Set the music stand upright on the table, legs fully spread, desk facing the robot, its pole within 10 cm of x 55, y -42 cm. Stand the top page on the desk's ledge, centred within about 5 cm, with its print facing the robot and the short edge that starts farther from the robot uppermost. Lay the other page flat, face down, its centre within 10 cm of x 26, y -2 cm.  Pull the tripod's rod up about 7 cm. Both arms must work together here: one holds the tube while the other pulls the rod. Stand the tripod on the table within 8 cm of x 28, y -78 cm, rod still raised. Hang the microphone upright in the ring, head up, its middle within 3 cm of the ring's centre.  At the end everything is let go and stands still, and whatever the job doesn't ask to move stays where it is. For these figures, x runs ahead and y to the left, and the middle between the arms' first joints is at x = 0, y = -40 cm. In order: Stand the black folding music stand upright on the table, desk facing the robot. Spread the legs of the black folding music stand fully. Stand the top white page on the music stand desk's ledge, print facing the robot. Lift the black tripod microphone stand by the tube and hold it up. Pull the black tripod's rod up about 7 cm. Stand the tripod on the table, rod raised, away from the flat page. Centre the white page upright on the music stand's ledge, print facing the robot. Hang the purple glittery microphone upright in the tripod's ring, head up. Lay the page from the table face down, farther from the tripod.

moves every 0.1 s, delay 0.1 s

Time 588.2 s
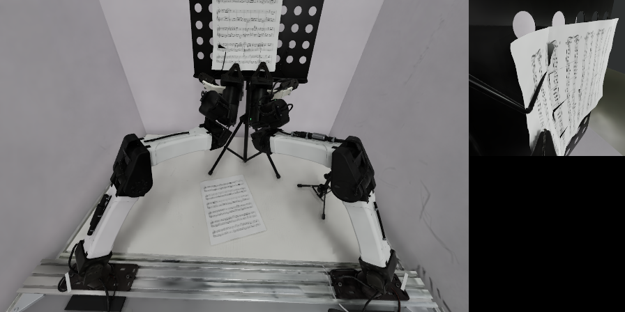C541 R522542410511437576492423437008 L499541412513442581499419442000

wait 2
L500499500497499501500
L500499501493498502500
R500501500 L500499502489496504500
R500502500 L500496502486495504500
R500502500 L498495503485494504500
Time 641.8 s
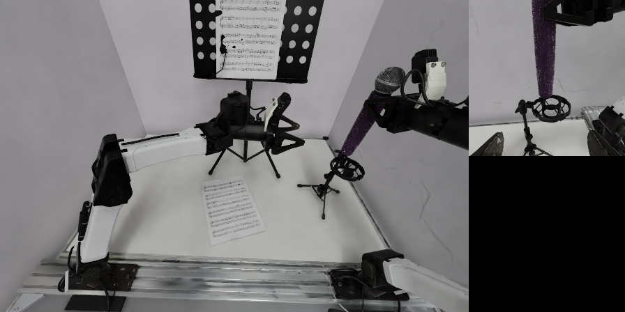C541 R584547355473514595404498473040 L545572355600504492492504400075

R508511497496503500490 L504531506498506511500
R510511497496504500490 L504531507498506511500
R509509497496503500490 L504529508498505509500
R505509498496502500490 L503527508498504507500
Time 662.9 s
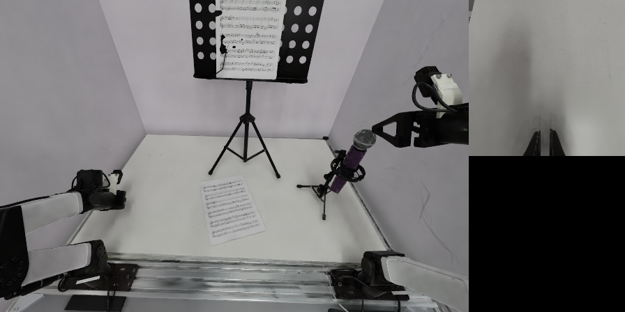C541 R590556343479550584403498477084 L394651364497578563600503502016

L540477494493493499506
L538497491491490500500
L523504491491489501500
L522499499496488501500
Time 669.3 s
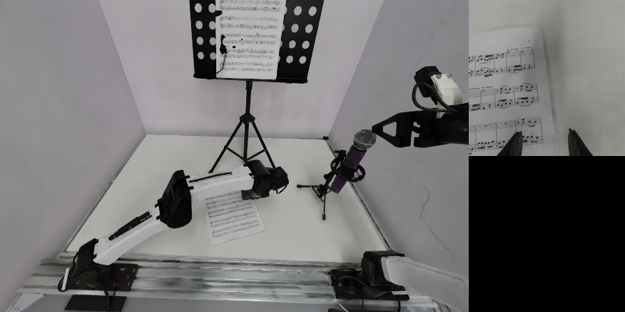C541 R590556343479550584403498477084 L518656375488581557599503516042

L503497501
L503496501
L503496501
L503504502500499498500
L503512503500498498500
L503518503
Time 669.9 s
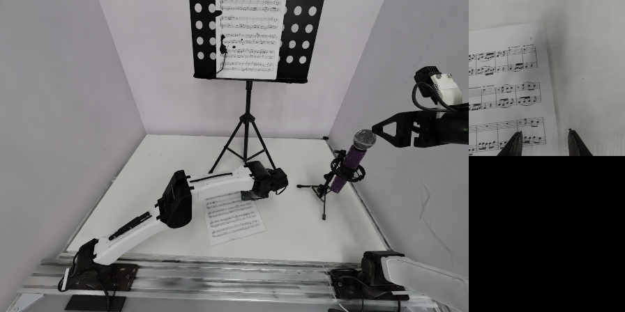C541 R590556343479550584403498477084 L518657375488581557599502517042

L502523503
L500527502
L500527501
L500522501
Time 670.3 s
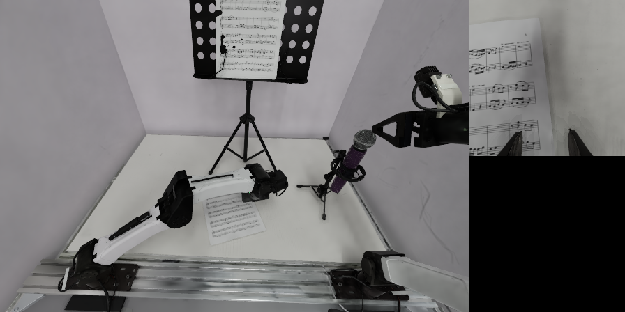C541 R590556343479550584403498477084 L519661375489581558599501517042

L499518501
L498514501499498501487
L498512500498498502487
L497511500498499502490
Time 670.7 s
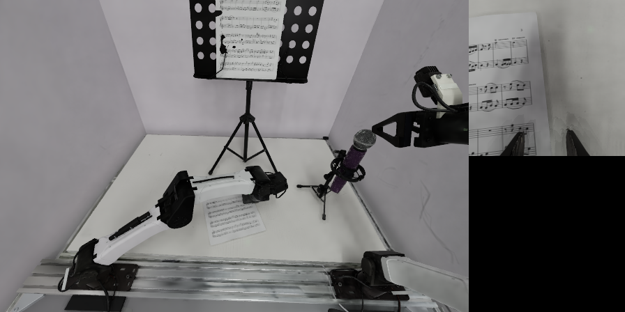C541 R590556343479550584403498477084 L519663375489581558598501518030

L498505501
L497504499
L497504499
L497505499498500501490
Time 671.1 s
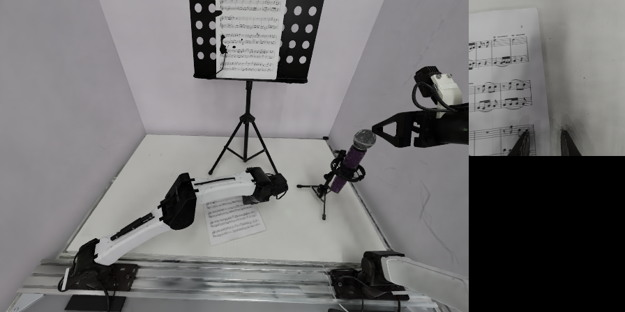C541 R590556343479550584403498477084 L519664376488580558598501518028

L497505499498500500490
L498505499498500500485
L501505498497500499491
L500505498497500499489
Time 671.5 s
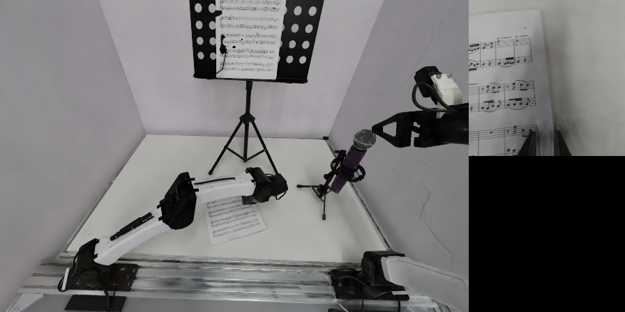C541 R590556343479550584403498477084 L519663376488580559598500518012

L499505498497500500495
L498506497497500501491
L497505497497500501492
L497505498497500501493
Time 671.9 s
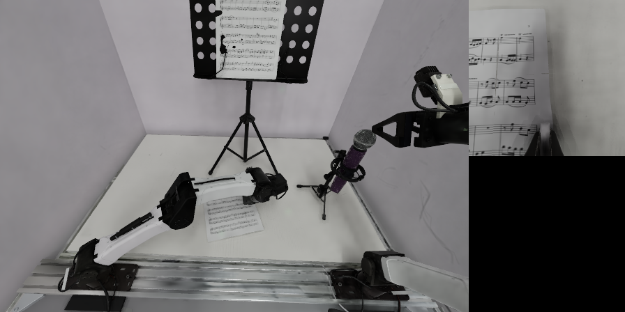C541 R590556343479550584403498477084 L520663376489580559598500519008

L497505498498500501493
L497498498
L497492498
L497486498
L497480498
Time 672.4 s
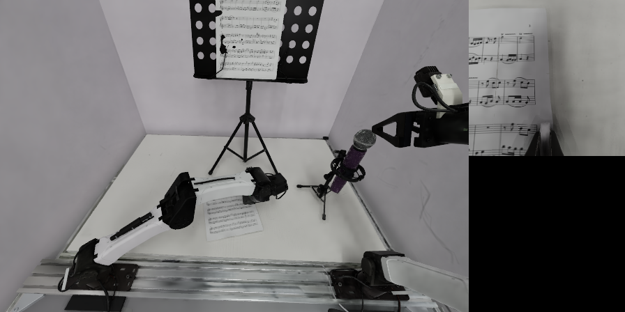C541 R590556343479550584403498477084 L519663376489581557598500519008

L498482498
L499484499
L501484501
L503485502504500499493
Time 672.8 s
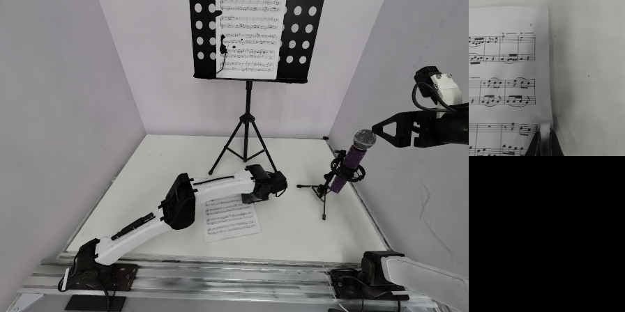C541 R590556343479550584403498477084 L518663375487583554598503519008

L503484503504500499493
L504485503504500499493
L504485503504500498493
L503488503504500499493
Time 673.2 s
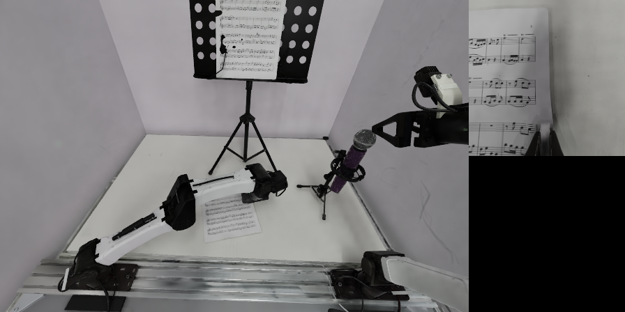C541 R590556343479550584403498477084 L519661375488583554598502519008

L501492502504500500493
L501493502503500500493
L501493502503500499493
L502494502
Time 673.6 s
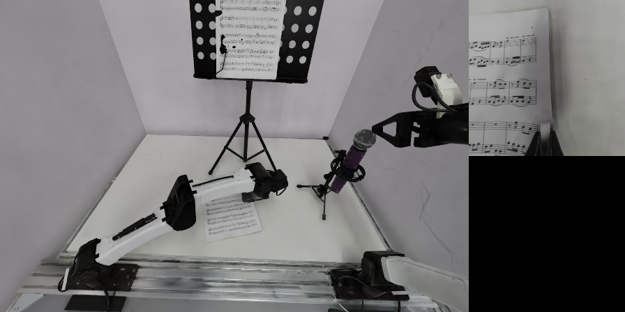C541 R590556343479550584403498477084 L518660375487582555598503519008

L502495501
L505489502502500497493
L505489502502500497493
L504490501501500497493
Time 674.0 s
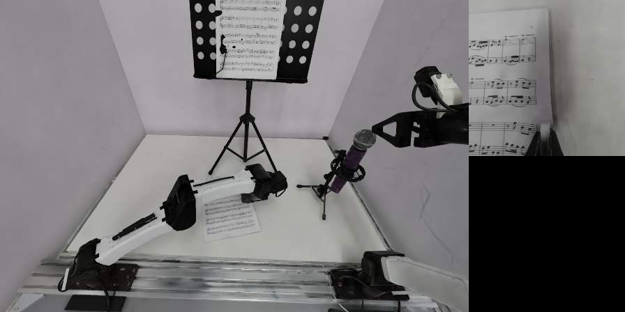C541 R590556343479550584403498477084 L518660376487582556598503519008

L503494501
L501497500
L501497500
hold
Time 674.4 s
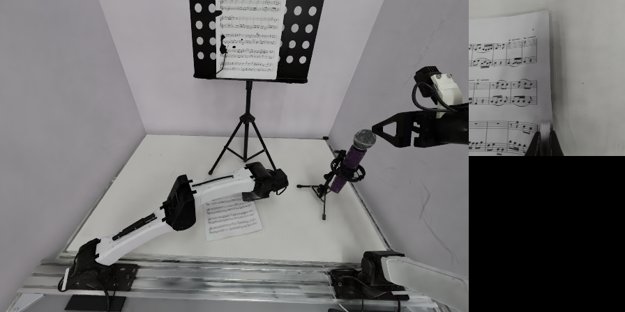C541 R590556343479550584403498477084 L519659376488581557598501519008

L499501498
L499501498
L499501499
L499501499
hold
L500502499
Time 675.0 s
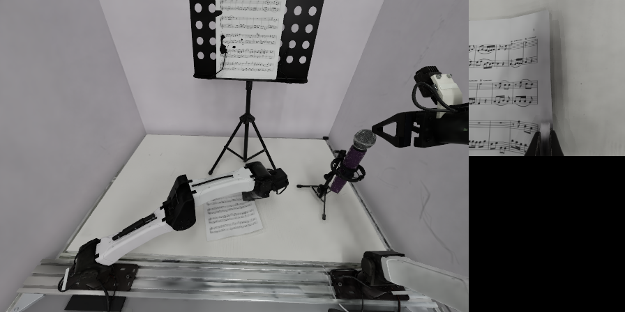C541 R590556343479550584403498477084 L519658376488581557598501519008

L499504499
L499504499
L500504499
L500504499
L494493498
L488482497
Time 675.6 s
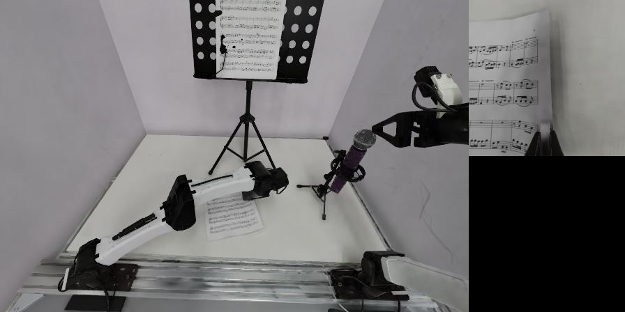C541 R590556343479550584403498477084 L518658376488581557598502519008

L478460496500501500493
L477434498502502496493
L474420500503503494493
L471419502503503494493
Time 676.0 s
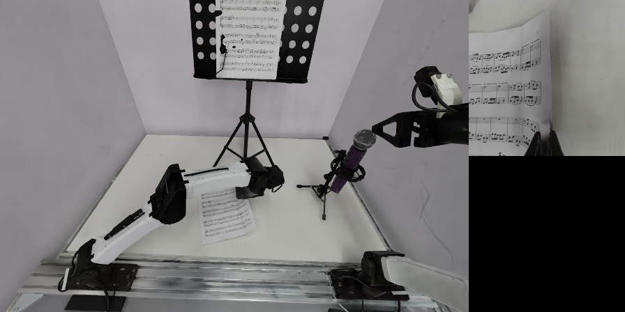C541 R590556343479550584403498477084 L509641372488581557598502518008

L465429503501503497493
L460440502
L456446499498503503493
L454446497498503504493
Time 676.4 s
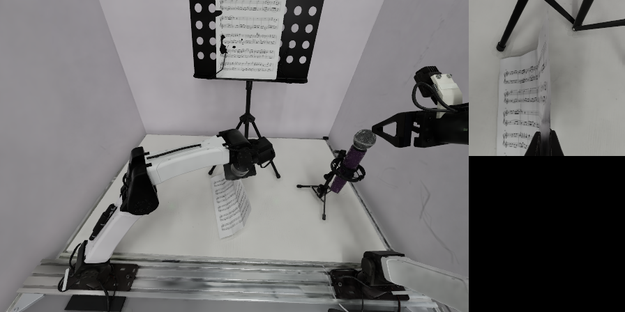C541 R590556343479550584403498477084 L501621373493580559598496518008

L452458495498504505493
L451470495498504505493
L450482495497504506493
L452496497497504505493
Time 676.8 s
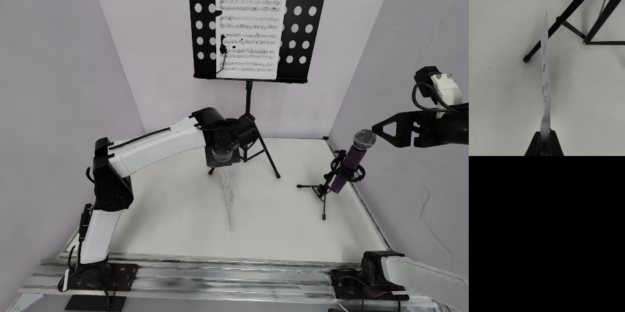C541 R590556343479550584403498477084 L484607371491581559599499516008

L455507498498504503493
L456515499499504502493
L472511502500504499493
L476509505501504497493
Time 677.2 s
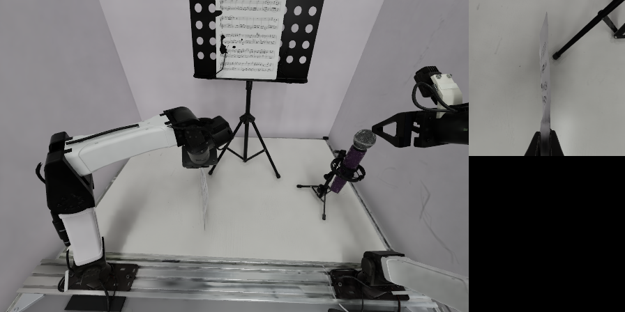C541 R590556343479550584403498477084 L468609368489582557599503515008

L476510505502505497493
L467516503501505499493
L474511504501504499493
L475508505502504498493
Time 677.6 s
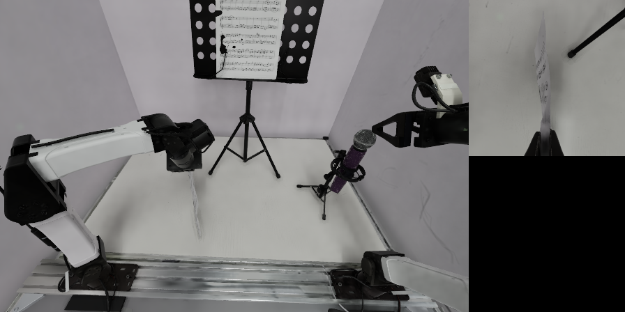C541 R590556343479550584403498477084 L458612367490582557599503513008

L475511505501505498493
L466518503500505500493
L474512504500504499493
L475510504501505499493
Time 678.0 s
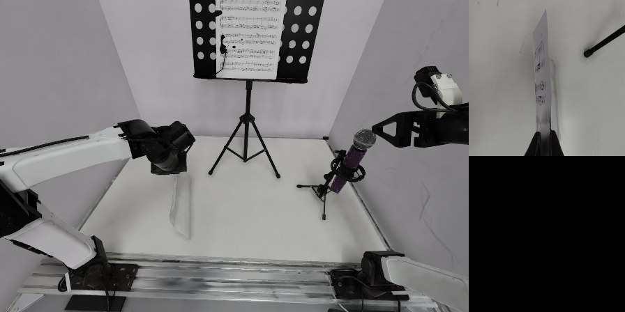C541 R590556343479550584403498477084 L446615366490582557599503513008

L475513504501506499493
L466519502500506500493
L474515503500505500493
L477515504501506499493
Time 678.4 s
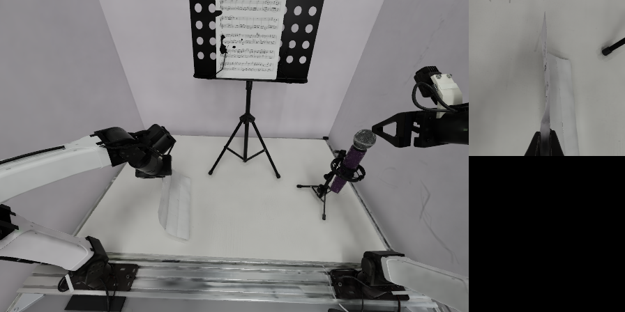C541 R590556343479550584403498477084 L434618365491582557599503512008

L479520505501506499493
L471529504500506500493
L479522505500505500493
L483523506501506499493
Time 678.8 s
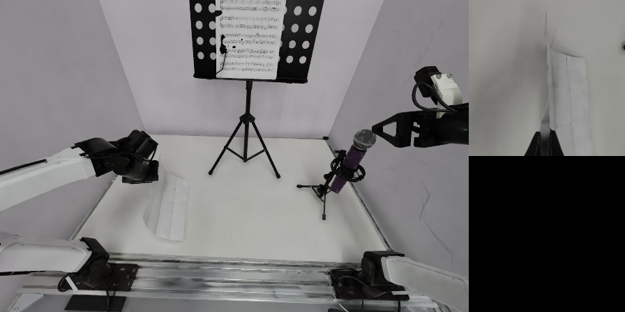C541 R590556343479550584403498477084 L423624364491582557599503511008

L485526507502506499493
L478536506501505499493
L483528506501505499493
L486525509503506499493
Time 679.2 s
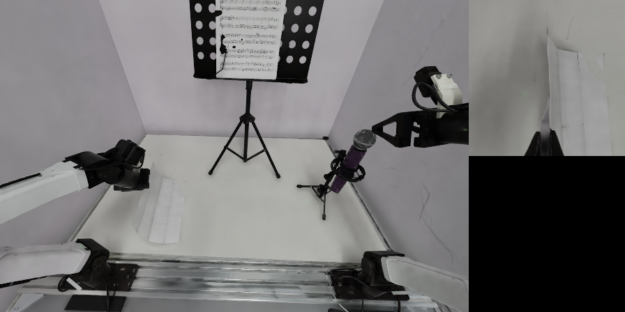C541 R590556343479550584403498477084 L415633362491583555599504511008

L486526510503506499493
L479533508503505499493
L484527508502505499493
L485525509503506499493
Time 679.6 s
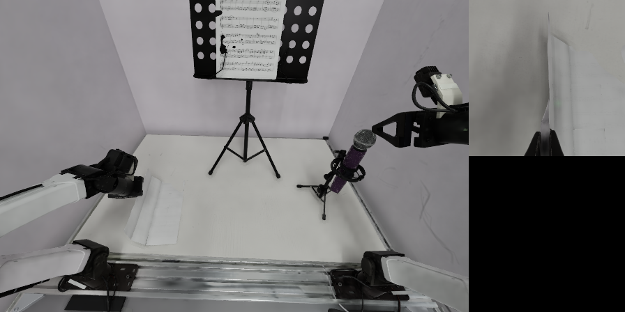C541 R590556343479550584403498477084 L407643361490583555599504512008

L485525510504507498493
L478532508504506499493
L483526508504506499493
L485522510505507499493
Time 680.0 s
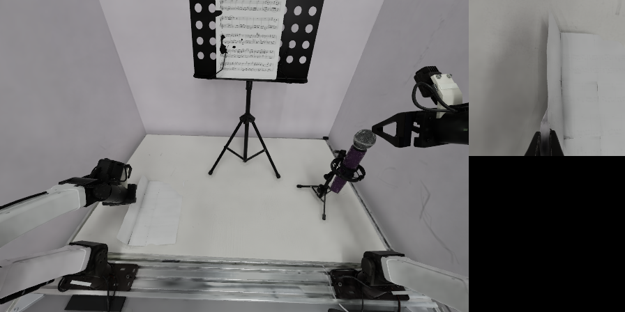C541 R590556343479550584403498477084 L399652360490583554599504512008

L486518512506507499493
L483520510505506499493
L485521508503506499493
L490516509504507499493
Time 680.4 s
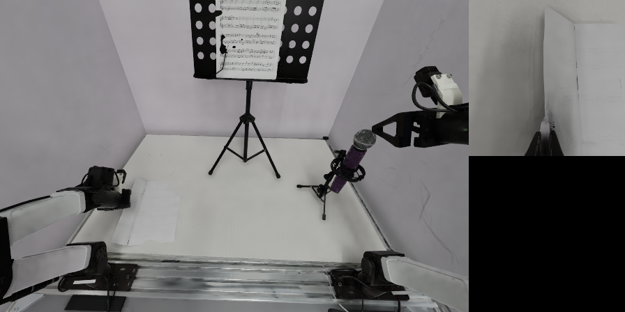C541 R590556343479550584403498477084 L393658361490583555599504512008

L495509510505507499493
L496507509505507500493
L497507508504506500493
L495507506503505499493
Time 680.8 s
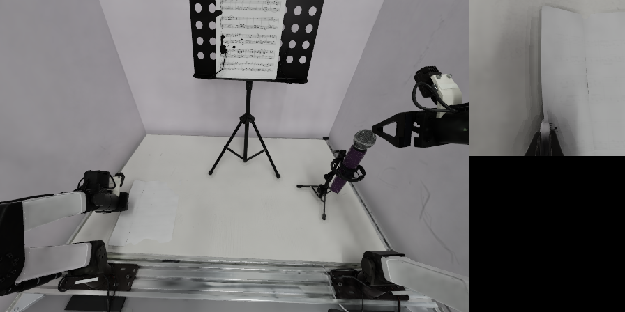C541 R590556343479550584403498477084 L391660361491582556599504510008

L495508505502504499493
L495508504502504499493
L496509504502504499493
L497508503502504499493
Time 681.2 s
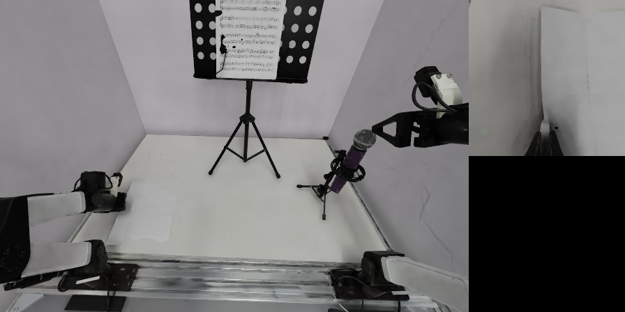C541 R590556343479550584403498477084 L388662361491583556599504510008

L499506504503504499493
L501504504503504499493
L502504504502504499493
L502504503502504499493
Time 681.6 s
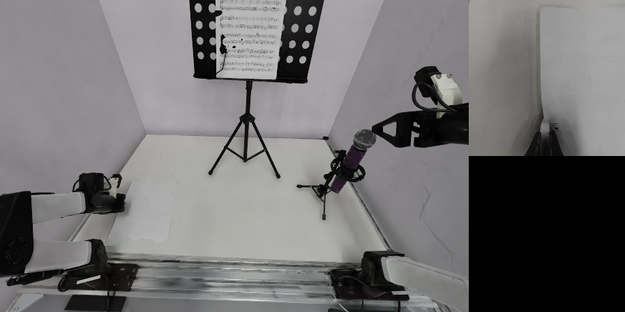C541 R590556343479550584403498477084 L387662361491582556599504509008

L502504503502503499493
L502503503502503499493
L502502502
L502501501
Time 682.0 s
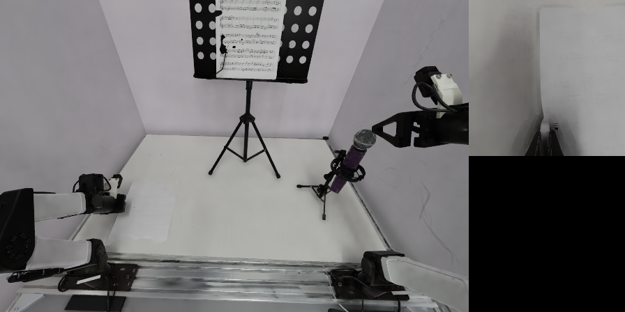C541 R590556343479550584403498477084 L388663362493581558600503507008

hold
hold
hold
hold
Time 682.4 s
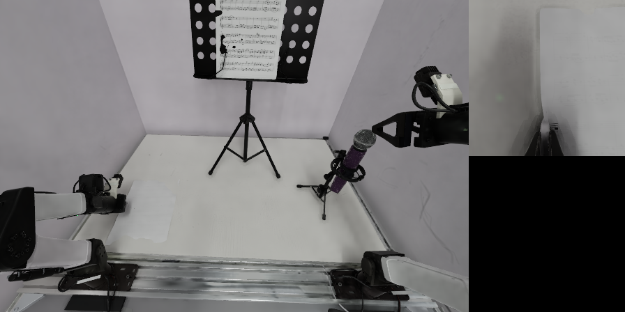C541 R590556343479550584403498477084 L388663362494581559600503506008

hold
L500500499499499500530
L500500499499499500530
L500500499499499500526
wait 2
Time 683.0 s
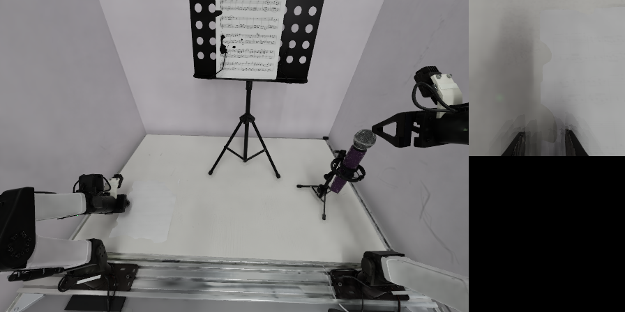C541 R590556343479550584403498477084 L388663362494581558600503506037

hold
hold
L498489501
L498479501
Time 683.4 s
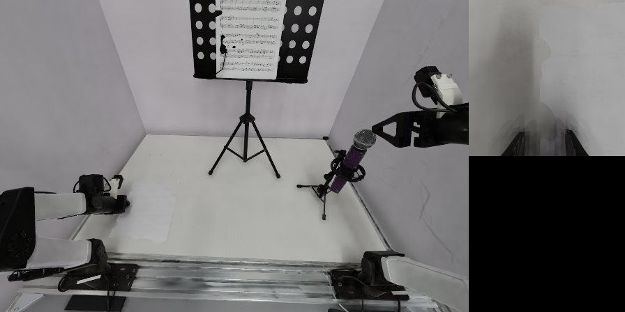C541 R590556343479550584403498477084 L388664361495582557600503506037

L498461502
L498447503
L498439497
L500440488
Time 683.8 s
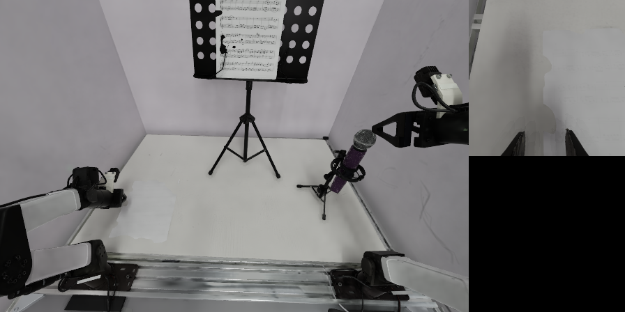C541 R590556343479550584403498477084 L388646364493578562600504506037

L501444481495500498500
L501446477493500498500
L502458479493500498500
L504468482494501498500
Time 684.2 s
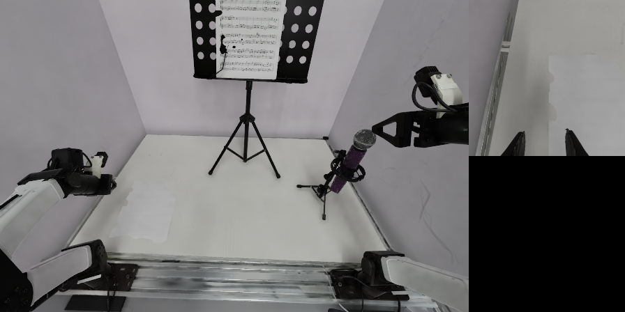C541 R590556343479550584403498477084 L387627360491578562600505508037

L504486486494502497500
L503494491496502498500
L502496496
L502495500
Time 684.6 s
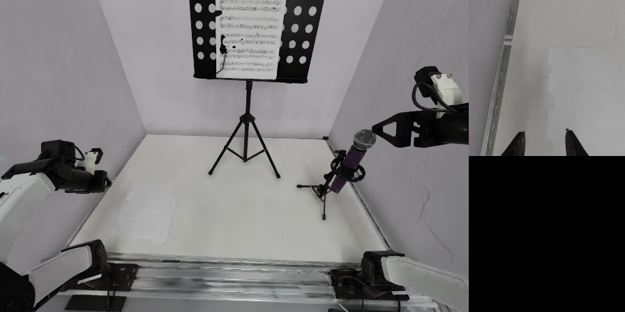C541 R590556343479550584403498477084 L388627356492582557600503508037

L501493502
L501493503502502500500
L500493504502502500500
L500494503
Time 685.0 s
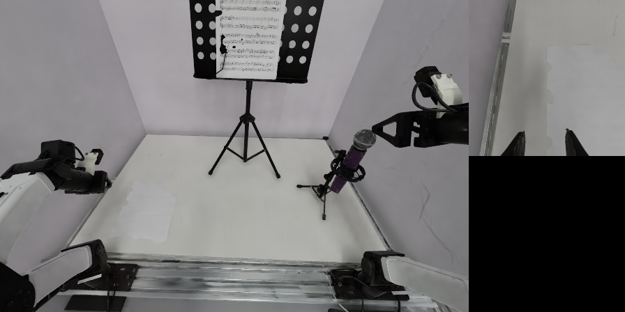C541 R590556343479550584403498477084 L388626357493581558600503507037

L500497502
hold
hold
hold
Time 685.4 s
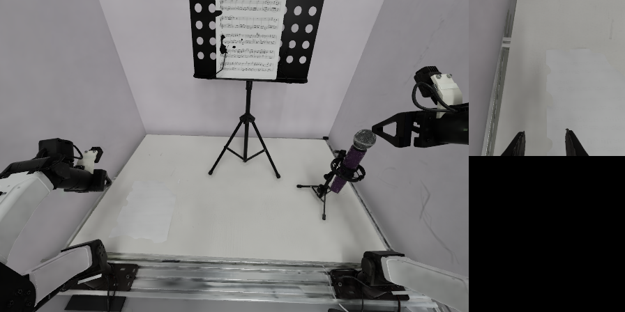C541 R590556343479550584403498477084 L388625357494581559600503506037

hold
hold
hold
hold
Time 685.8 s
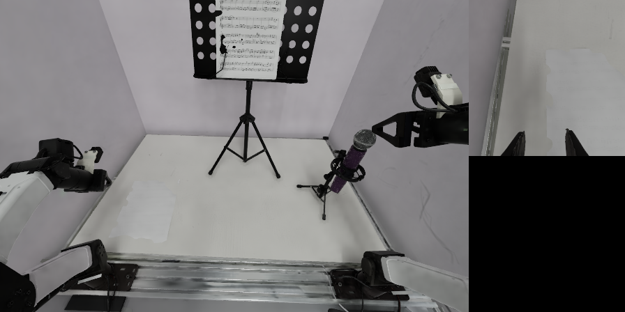C541 R590556343479550584403498477084 L388625357494581558600503506037

hold
hold
hold
hold
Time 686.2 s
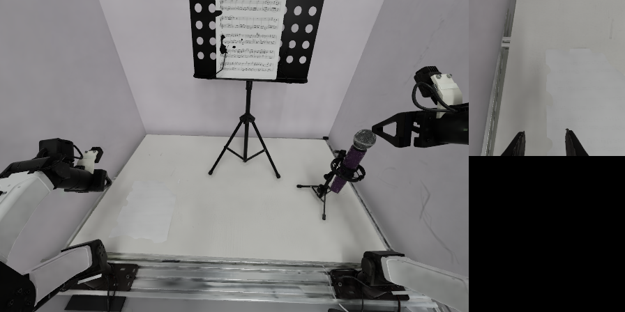C541 R590556343479550584403498477084 L388625357494581558600503506037

hold
hold
hold
hold
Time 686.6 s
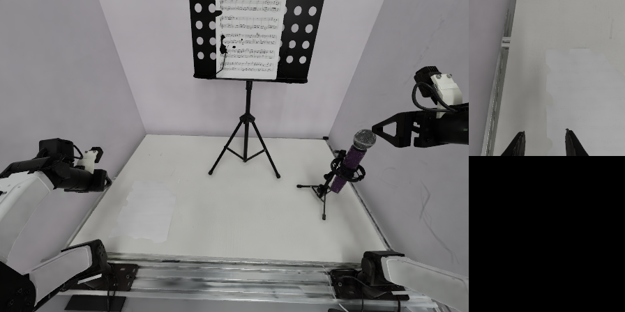C541 R590556343479550584403498477084 L388625357494581558600503506037

done
